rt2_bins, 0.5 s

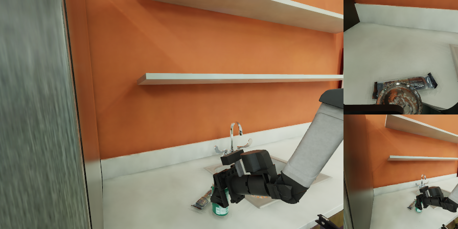R 342 100 58, 89 26 -38, 28 -96 0, 68. Camera -107 444 431, 92 -36 -13, -37 -93 -4

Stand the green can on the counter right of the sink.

0 128 128 128 127 129 128 107
